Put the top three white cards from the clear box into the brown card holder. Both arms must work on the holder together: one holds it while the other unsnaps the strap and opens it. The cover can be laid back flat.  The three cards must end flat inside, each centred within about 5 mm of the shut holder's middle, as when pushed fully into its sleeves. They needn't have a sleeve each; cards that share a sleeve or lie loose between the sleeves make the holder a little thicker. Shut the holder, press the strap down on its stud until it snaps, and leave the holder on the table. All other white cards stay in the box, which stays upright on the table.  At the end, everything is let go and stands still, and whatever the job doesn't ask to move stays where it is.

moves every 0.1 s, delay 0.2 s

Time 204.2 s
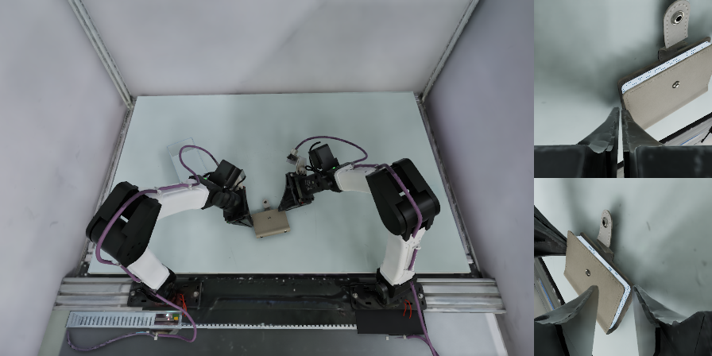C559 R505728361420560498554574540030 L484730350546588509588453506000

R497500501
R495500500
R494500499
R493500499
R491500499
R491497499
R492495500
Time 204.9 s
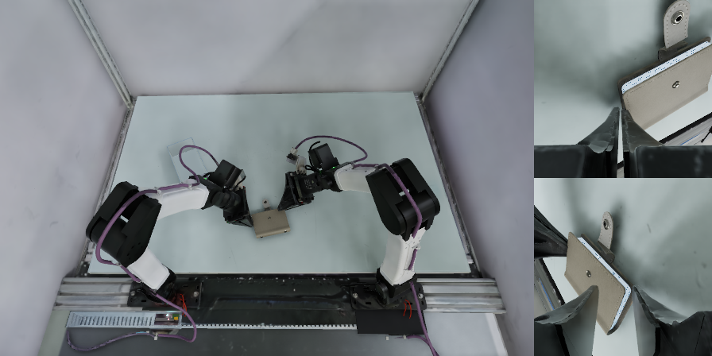C559 R505728361420560498554574540030 L484730350546588509588453506000

R493492500
R494490499
R495489496
R496488494
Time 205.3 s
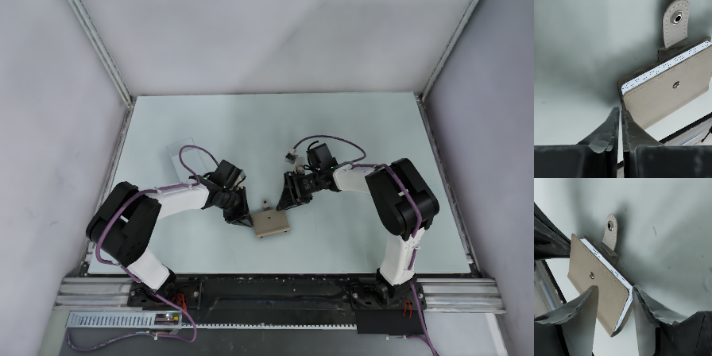C559 R504727361420560498554574540030 L484730350546588509588453506000

R496488494
R496489495
R496491495
R497493496
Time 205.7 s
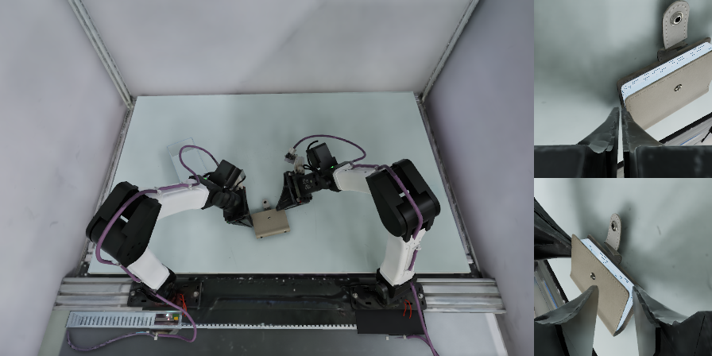C559 R504726361420560498554574540030 L484730350546588509588453506000

R497493496
R497494496
R498494497
R500498498
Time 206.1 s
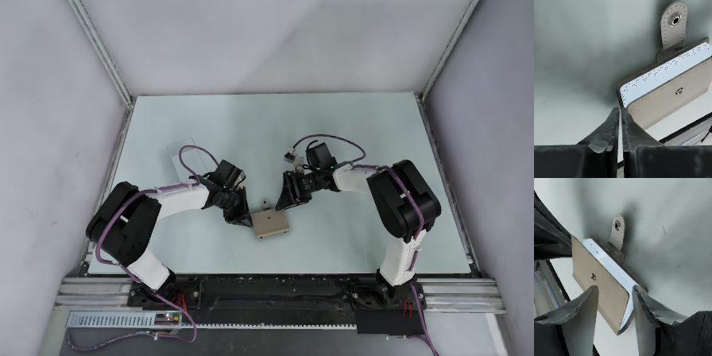C559 R503724361420560498554574540030 L484730350546588509588453506000

R500500498
R501503498
R502504498
R502504499
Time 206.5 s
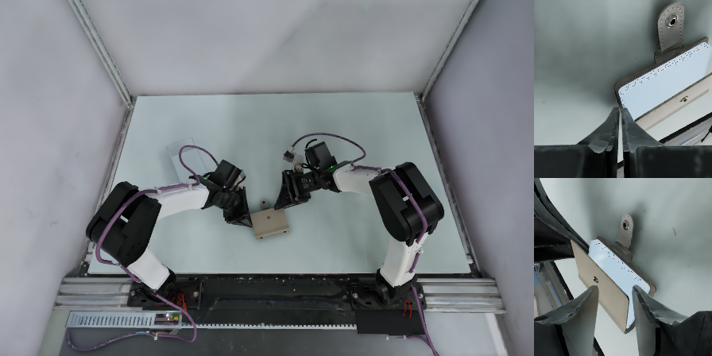C559 R502723360420560499554574540030 L484730350546588509588453506000

R502503499
hold
hold
R499499496
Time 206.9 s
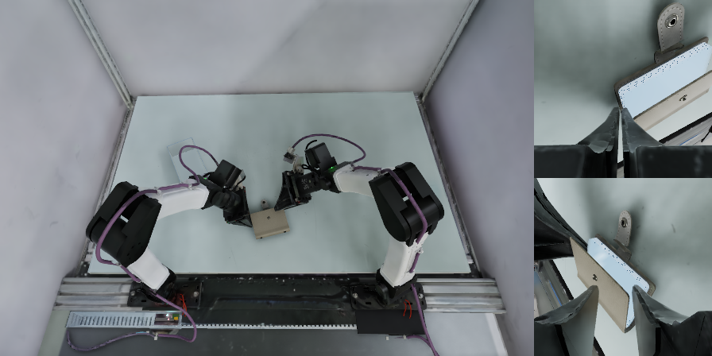C559 R503724360420560498555574540030 L484730350546588509588453506000

R497496492
R497492487508496500500
R497488484516493500500
R498486486522490500500
R499487489526488500500
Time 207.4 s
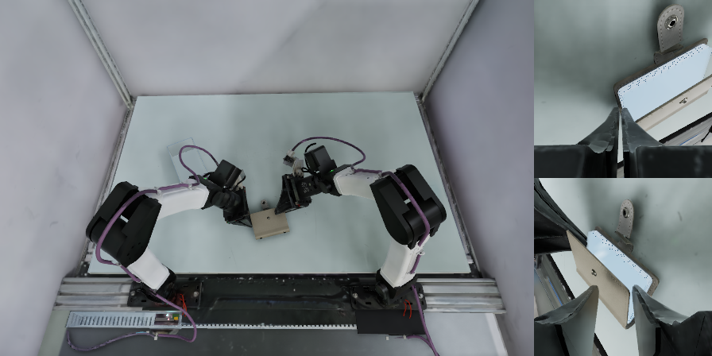C559 R503723355421561498555572542030 L484730350546588509588453506000

R499489494527487500500
R500492494528487499500
R500493494529487499500
R501493494529486499500
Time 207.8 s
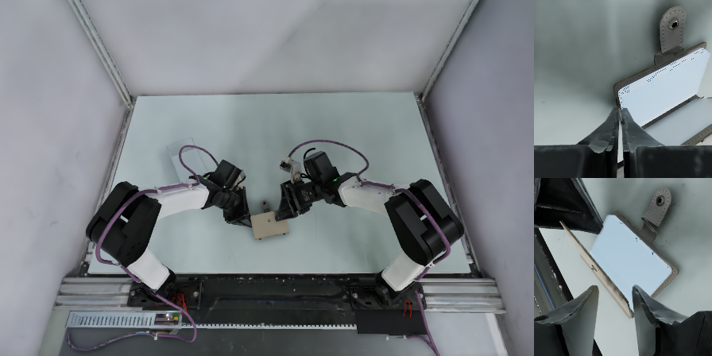C559 R503719350421562502549560563030 L484730350546588509588453506000

R501493495529486499500
R500493496529487499500
R501494496529487499500
R500494495530487499500
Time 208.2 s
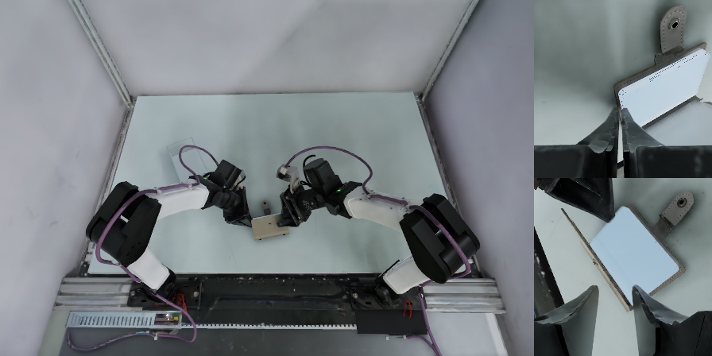C559 R504717345422562507540542581030 L484730350546588509588453506000

R501495496530487499500 L496495499
R500496496530487499500 L492489498
R500496496530487499500 L489483496
R500497496530487499500 L487478495
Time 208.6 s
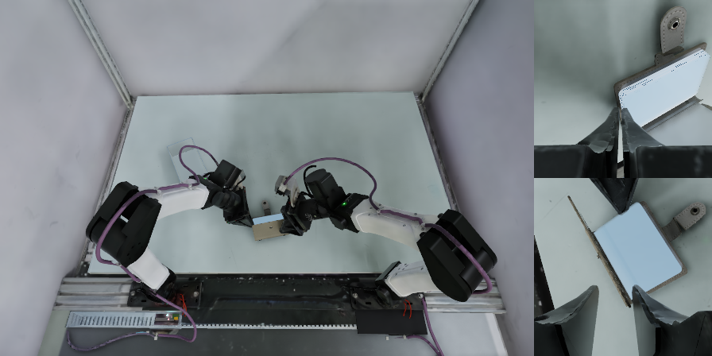C559 R505716340421561511529520594030 L484730350546588509588453506000

R500498496530488500500 L490481495
R500498497530488500500 L493488495
R500499498529488500500 L495494495
R499498499530488500500 L496497495
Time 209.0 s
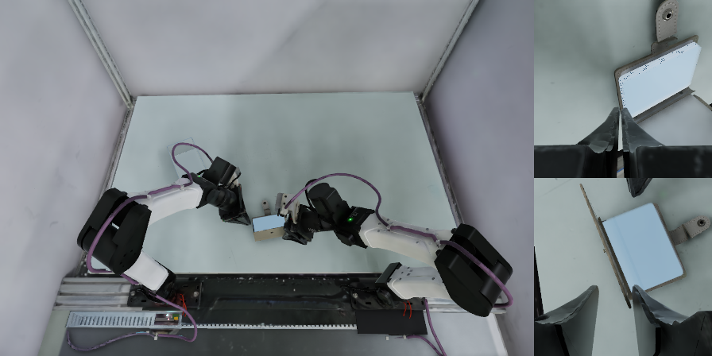C559 R506717335421559515516496599030 L481725350547588510588452507000

R499499500530488500500 L505497500
R500499499530488500500 L514497504
R500499501529489501492 L521498507
R499497503527490501492 L523503506
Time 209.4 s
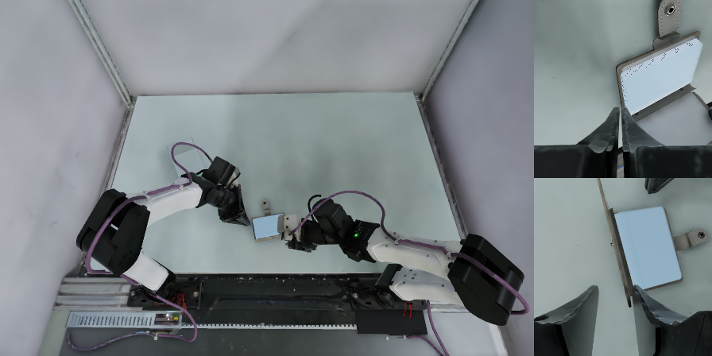C559 R508719331420557518502473596030 L482724350547588510588452507000

R497496505523492501494 L518506503
R496496505523492501500 L510509503
R496496504522492502500 L504510503501498503500
R497497502521492502500 L501511503501498503500
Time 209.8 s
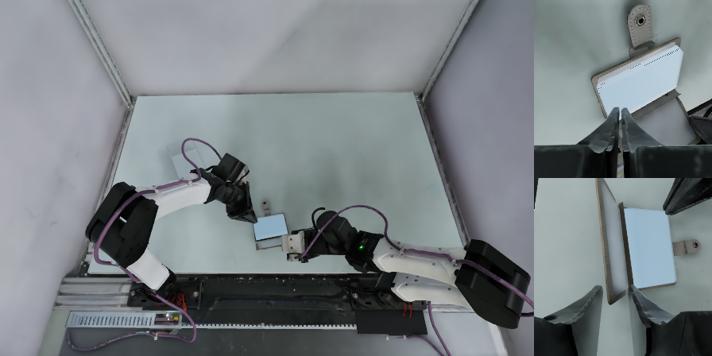C559 R509721329418554521491453588023 L487725351547588507588452505000

R497496503520492502493 L500513501500498504500
R495494504520493503493 L499514500500499504500
R495495504520493503494 L498516499500499504500
R495495503517494503500 L497515499500499504500
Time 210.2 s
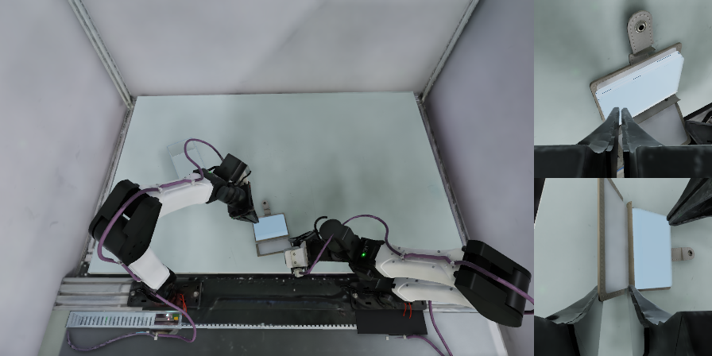C559 R510723328417552521484442580017 L488726351546588507588453506000

R495494505513496502500 L497513498500499503500
R495492506509498502500 L497511497500499503500
R495492506506500502500 L496510497500499503500
R495494505505500502500 L496511496500499504500
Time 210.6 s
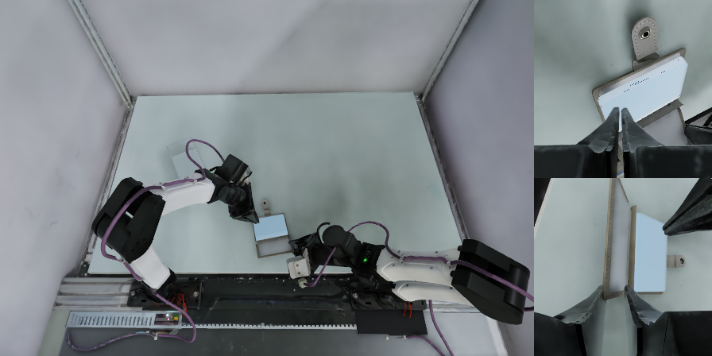C559 R510724327416549522480433572016 L488727352546588508588453506000

R495494505504500502500 L496511496500499504500
R496494505503500502500 L496510496499499503500
R497495504502500502500 L497508496
R497496503 L496508496
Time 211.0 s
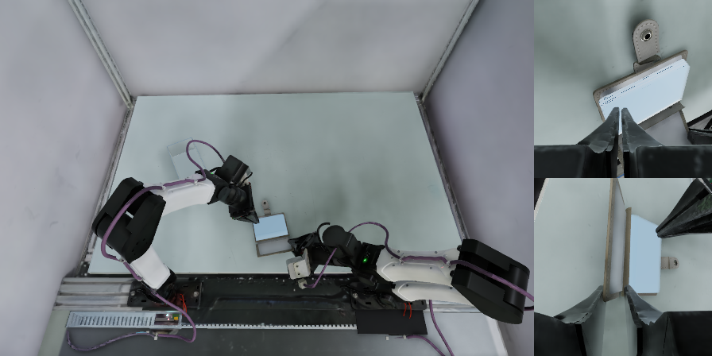C559 R509723328415548523480431570016 L488728352546589509588454506000

R498497503 L496507496499500503500
R499499502 L496507495499500503500
L496507495499500503500
L496507495499501503500
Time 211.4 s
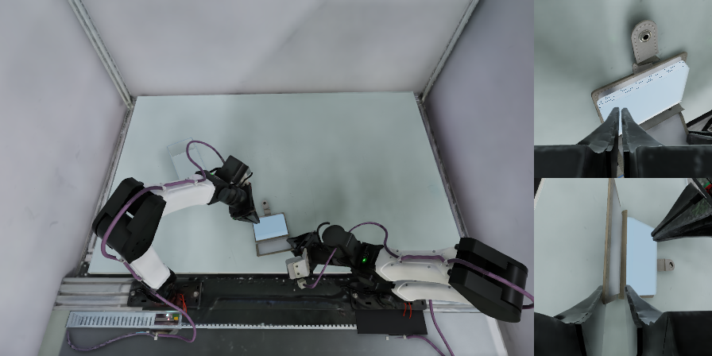C559 R509722328415547523481430569016 L488728352546588509588453507000

L496507495499501503500
L495507495499501503500
L495507495499501503500
L495507495499501503500
L501499500500501499500
L507491504502500496500
L511486507503501494500
L515482510505501492500
L505465513505505493500
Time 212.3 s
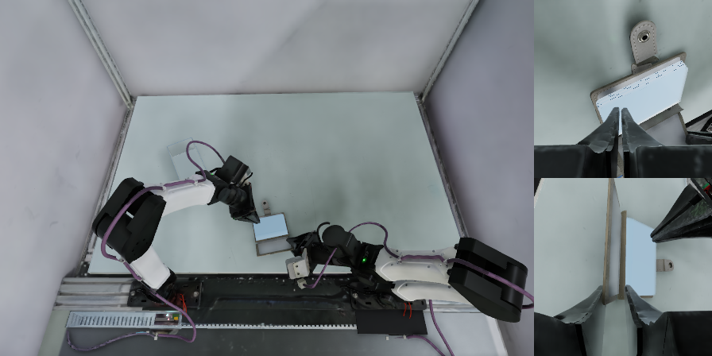C559 R508722328415546523481430569016 L489728352547588509588453507000

L494448515505508494500
L478440522507520496500
L463438527510531497500
L453447525510540500514
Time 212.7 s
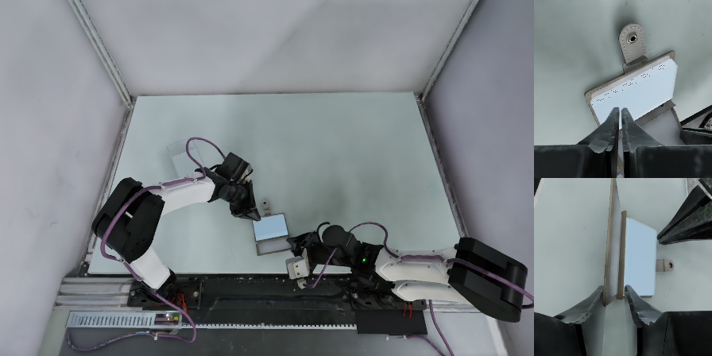C559 R508722328415546523481430569016 L486719358549587510587451498000

L448457516508547503511
L446468510505550505522
L444472508504552504512
L442480509504552503521
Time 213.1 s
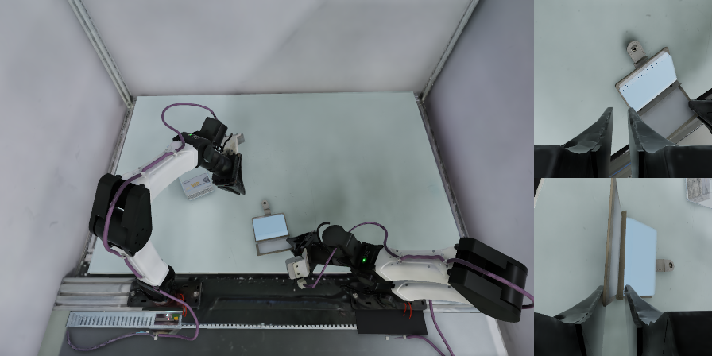C559 R508722328415546523481430569016 L474708370547588505584457467014

L441487510505551502513
L441495510505551502522
L441499512506551503514
L440501516505542502513
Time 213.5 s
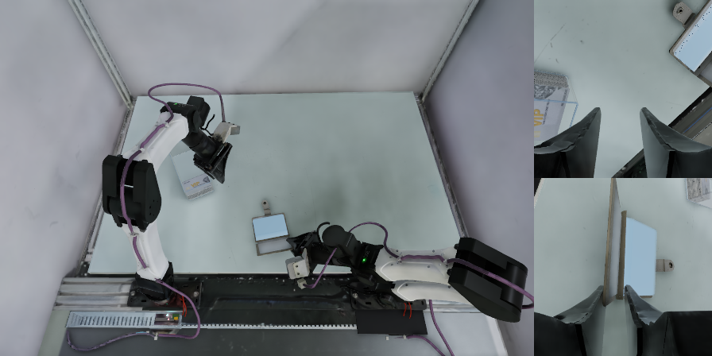C559 R508722328415546523481430569016 L457707378540591491564464432038

L439501519504533501505
L456504510502521500500
L473507501500513499500
L491501493499509498500
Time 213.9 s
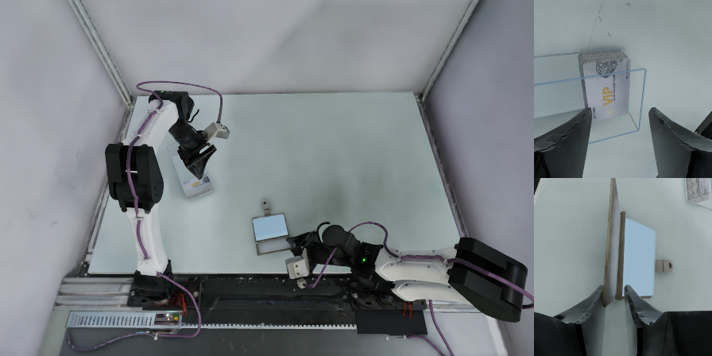C559 R508722328414546523481430569016 L440712387533593484541471414051

L501498491498507497500
L501495493499504497500
L502495493498503498500
L502494493498502498500
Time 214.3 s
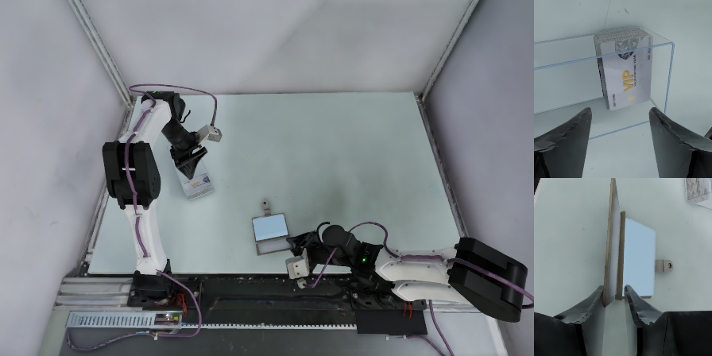C559 R508722328414546523481430569016 L437713386532593483536471411051

L502493494499502498500
L502494494498501498500
L502494494
L502494495
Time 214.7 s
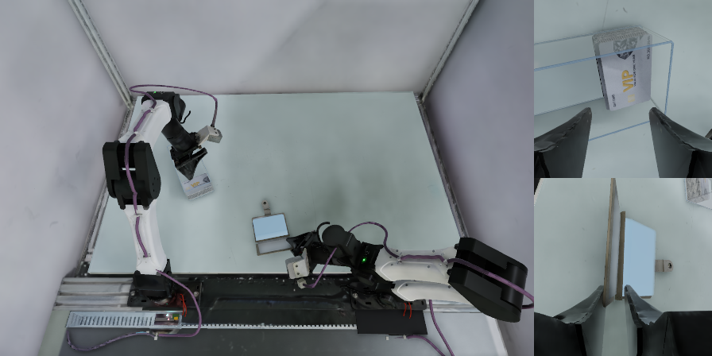C559 R508722328414546523481430569016 L437714386531593482534471411051

L502494498
L502495500
L502496502
L502496504
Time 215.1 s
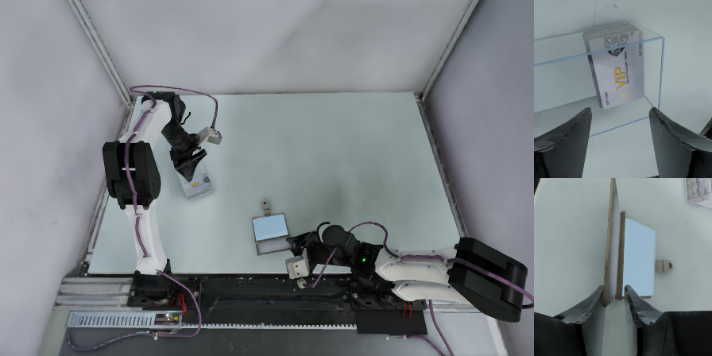C559 R508722328414546523481430569016 L437713384532592479534468412051

L502497504
L501497503
L500499502
hold
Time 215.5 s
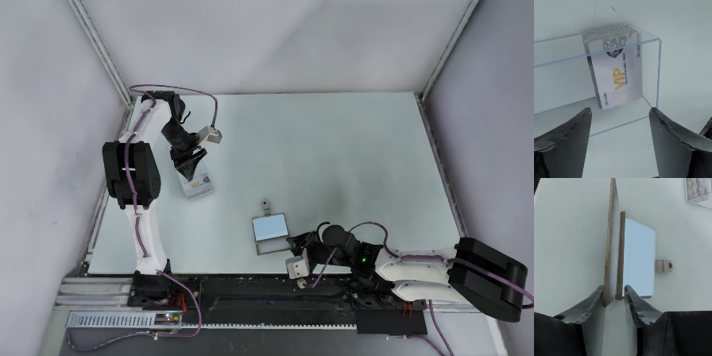C559 R508722328414546523481430569016 L438712385533592480534468411051

hold
L502506501
L504513500501501500500
L504520500
L503526498
L503526499
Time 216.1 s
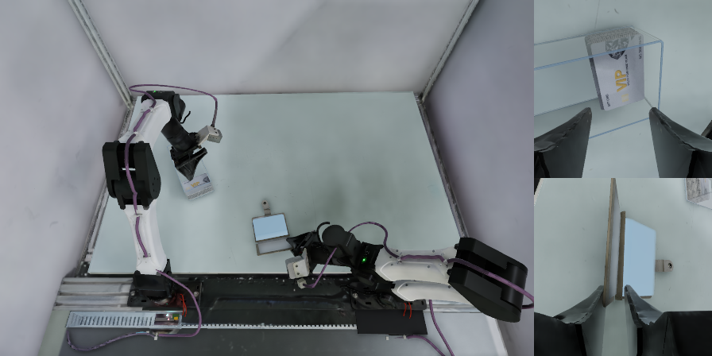C559 R508722328414546523481430569016 L438714385533592480534469411051

L502524501
L502521501
L501519501
L501519499
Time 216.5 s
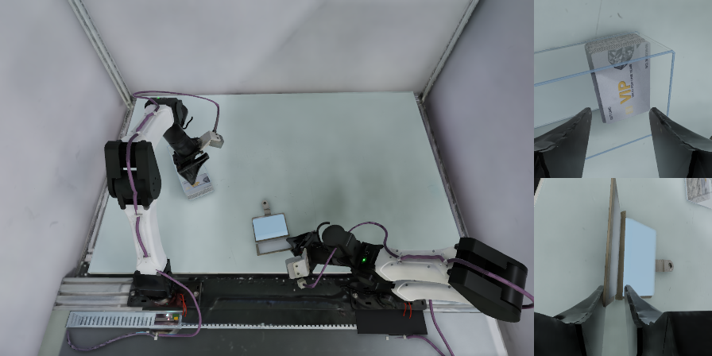C559 R508722328415546523481430569016 L438719385533592481533469411051

L501519499
L501520498
L500520498
L500521497
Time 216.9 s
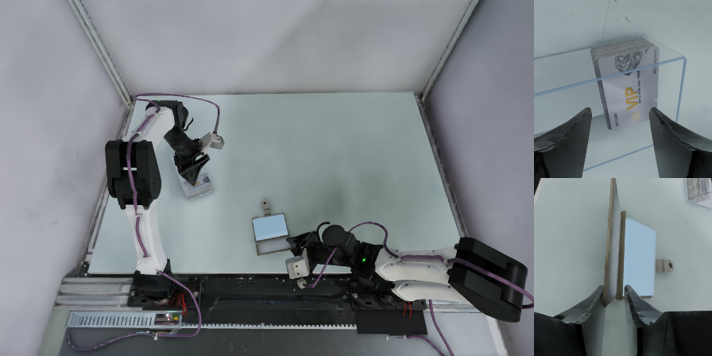C559 R508722328415546523481430569016 L438721385533593482533471410051

L500520496
L500518496497500501500
L500516496497500501500
L500516495497500501500
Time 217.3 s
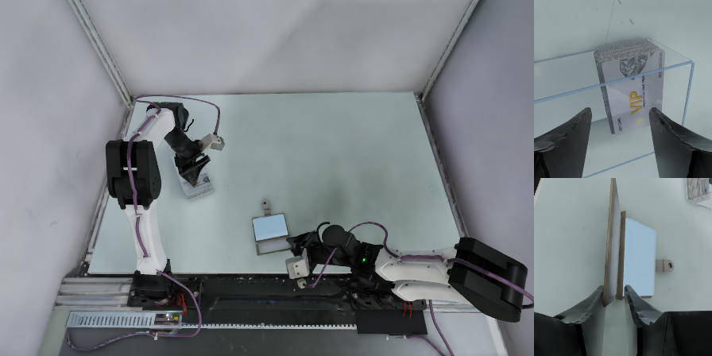C559 R508722328415546523481430569016 L439722386533593483533472410051

L500516495497500501500
L500515494496500501500
L500513495497500501500
L500509498
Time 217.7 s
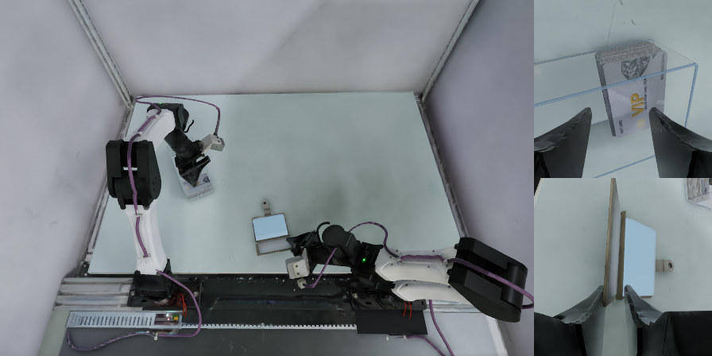C559 R508722328415546523481430569016 L439724385533593482533470410051

L500504499
L500504499
L500504499
L500504499
L500503499
L500503498
L500503498
L500503498
L500503498
L500503498
L499503502
L497503505
L496503508
L495502511
L494502514
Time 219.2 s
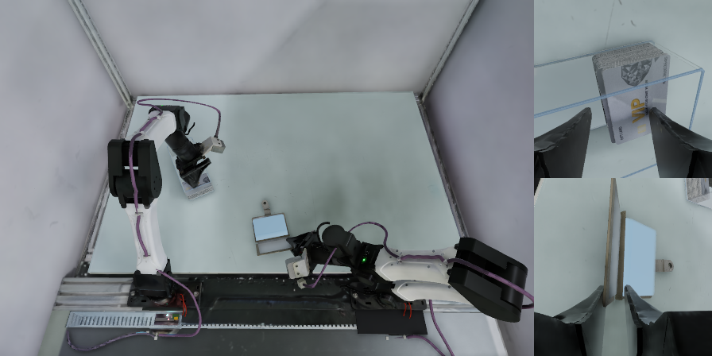C559 R508722328415546523481430569016 L439725385533592480534469411052

L493501515
L493500515
L492499517504500500500
L491499520505500500500
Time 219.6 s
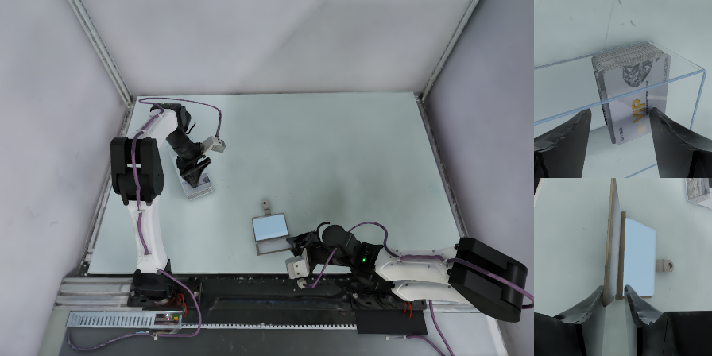C559 R508722328415546523481430569016 L439726385533591476534465413052

L491499520505500500500
L491498522506501500500
L490498524507501500500
L490498524508501500500
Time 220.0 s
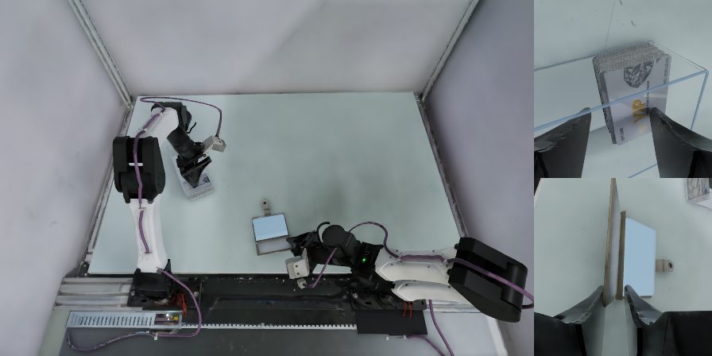C559 R508722328415546523481430569016 L439726385533591474534463414052

L490498522508501500500
L491498519508501500500
L491498519508501500500
L491498519508501500500
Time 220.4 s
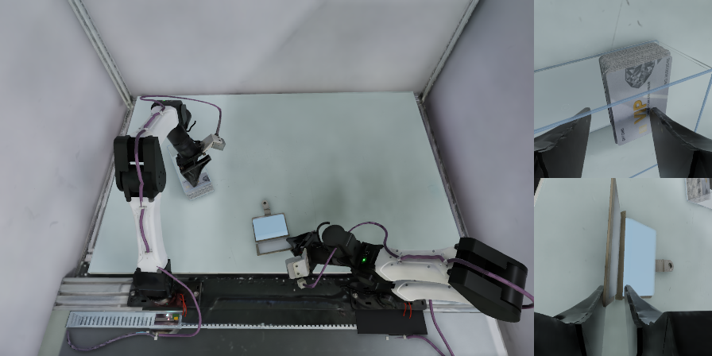C559 R508722328415546523481430569016 L438726387533591474534463414052

L491498518508501500500
L492498516507501500500
L495499511505501500500
L497500506
hold
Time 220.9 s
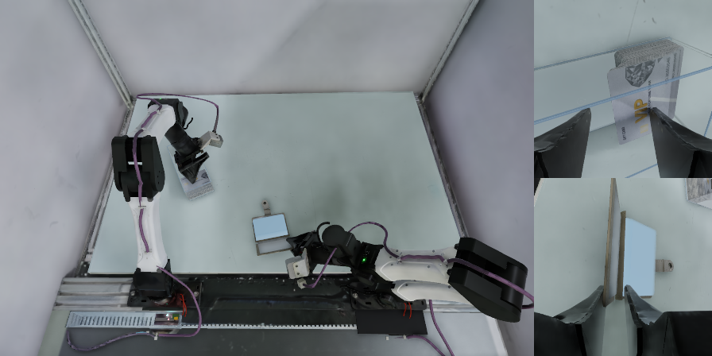C559 R508722328415546523481430569016 L436725391534592479533468411052

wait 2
L501494498500499500500
L503487497500499498500
L505480496501499497500
L506473495501498496500
L504469496500499498500
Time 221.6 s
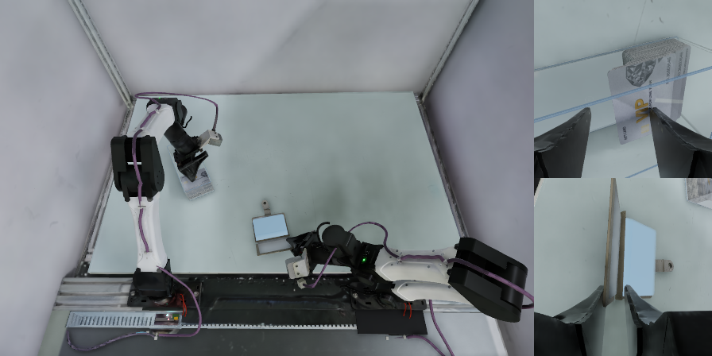C559 R508722328415546523481430569016 L436725392534592480532469411052

L503465495
L501466493498499499500
L500473487495500500500
L502478479497498506505
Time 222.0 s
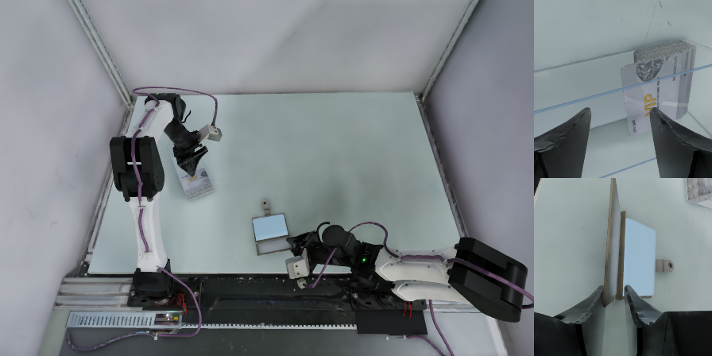C559 R508722328415546523481430569016 L436720396534593486532475408052

L504481475500497511505
L506482472503495516509
L510477475508494518506
L511475481512493519509
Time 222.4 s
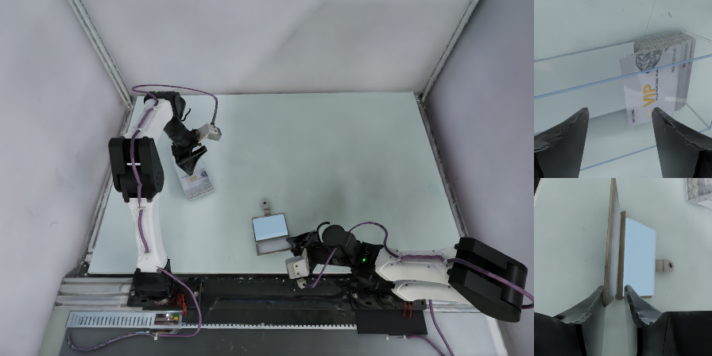C559 R508722328415546523481430569016 L435720393526595486533477409058

L507478483513492519506
L502488486509492514500
L499496489505492509500
L497501491502493504500
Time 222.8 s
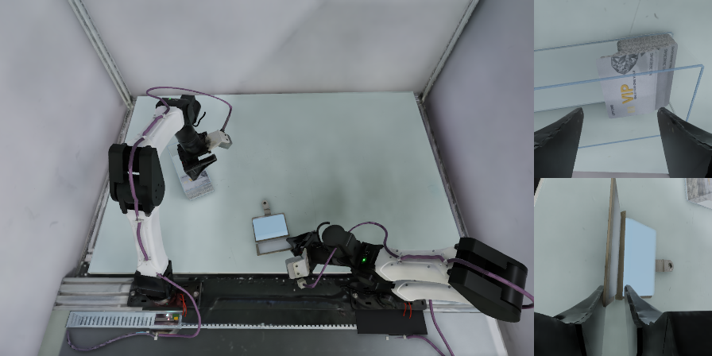C559 R508722328415546523481430569016 L439716389510600498536495407067

L498499490500494502500
L500498488499495501500
L500499487499496500500
L501501486498496500500
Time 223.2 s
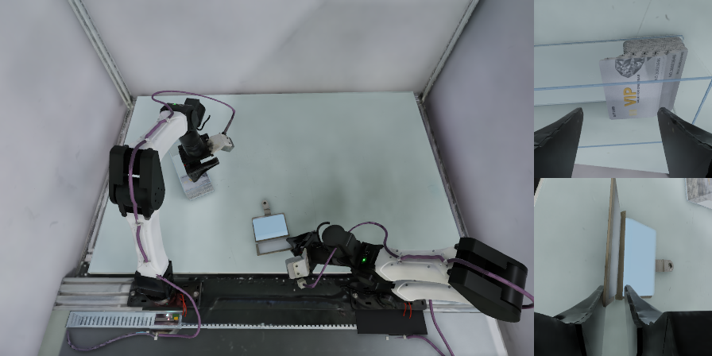C559 R508722328415546523481430569016 L438719390506600502539499408067

L501502485497496500500
L501499487498496500500
L501498486497497500500
L501497484497497500500
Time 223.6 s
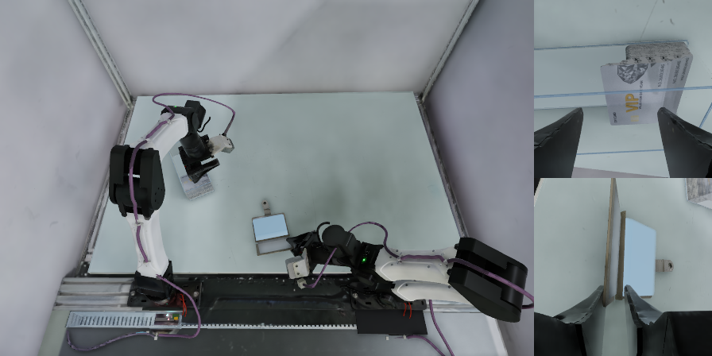C559 R508722328415546523481430569016 L438721390506600503539500408067

L501495484496497500500
L501495484496497500500
L501494484496497500500
L501494485497497500500
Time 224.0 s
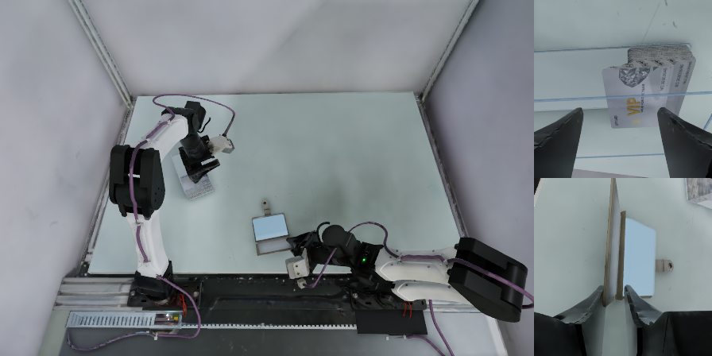C559 R508722328415546523481430569016 L438722390506600503540500408067

L501493488498498500500
L501492492
L502494496
L502498498
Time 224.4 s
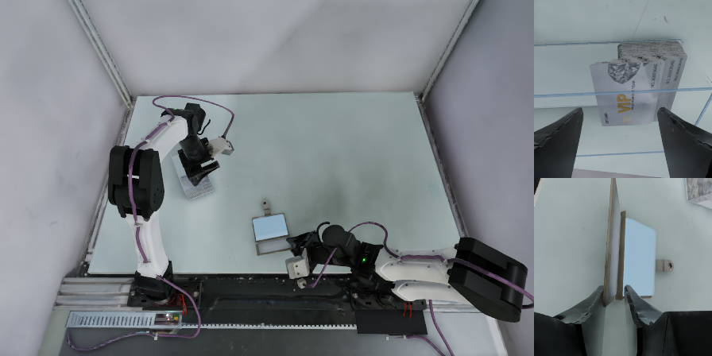C559 R508722328415546523481430569016 L438721388506600501542499409067

L501501499
L500502500
L500502501
L500502501
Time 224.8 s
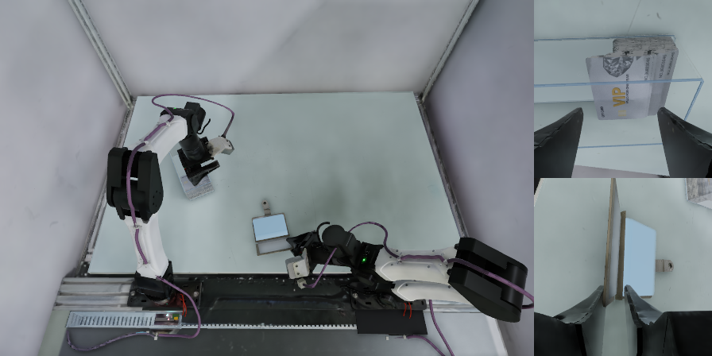C559 R508722328415546523481430569016 L439720387506600501542499409067

L500502501
L500502501
L500502501
L500502501
L500502501
L500502501
L501505500
L503508500
L503510500
L503510501
L503510502
L502511502
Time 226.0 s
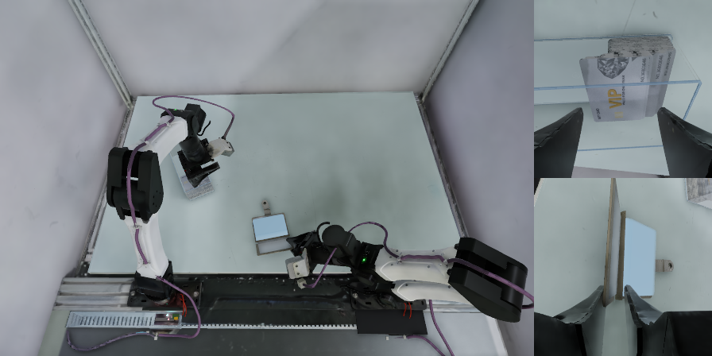C559 R508722328415546523481430569016 L439721386506600500542498409067

L502512502
L502512502
L502512503
L502512503
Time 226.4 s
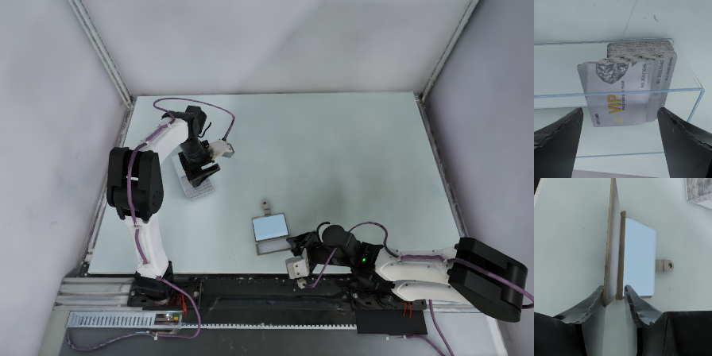C559 R508722328415546523481430569016 L439723386506600501542498409067

L502511502
L502510502
L502508501
L502507502
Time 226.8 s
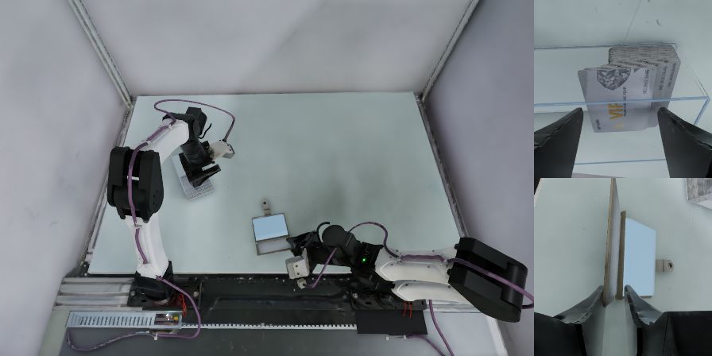C559 R508722328415546523481430569016 L439724386506600501542498409067

L502507501
L502506501
L502506501
L501504500
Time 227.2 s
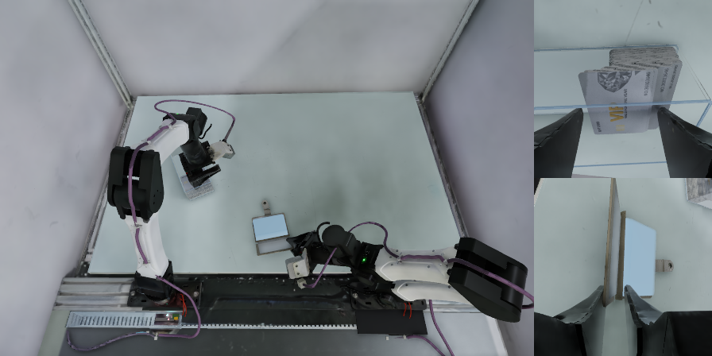C559 R508722328415546523481430569016 L439725386506600501542498409067

L501503500
L501503500
L501503500
L501503500
L501503500
L501503500
L501503500
L501503500
L501502500
L501502500
L501502500499499500481
L501502500499499500481
L500502502500500500486
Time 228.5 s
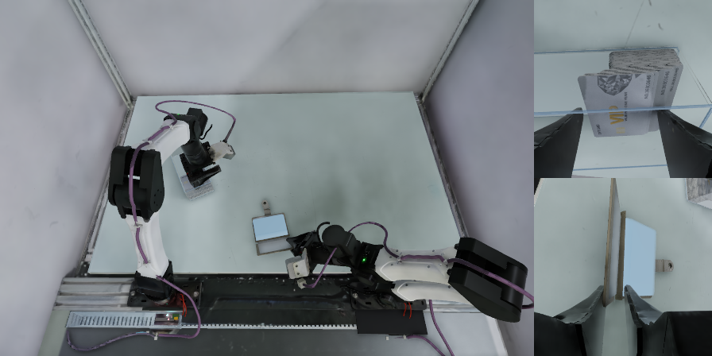C559 R508722328415546523481430569016 L439725386505600500542498409063

L498502506502500499495
L498502506502500499495
L499502506502500500495
L499499506502500500505
